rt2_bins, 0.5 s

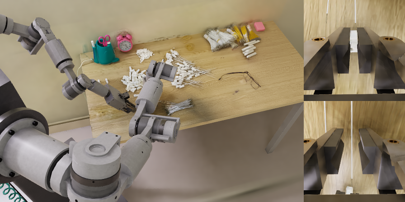R 537 -30 21, 14 18 -97, -31 -93 -21, 17. L 454 5 23, 51 -17 -85, -32 -95 0, 7. Camera -33 -652 1188, 40 43 -81, 73 -68 0

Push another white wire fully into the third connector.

0 128 128 128 128 128 128 192 127 125 126 128 128 128 255
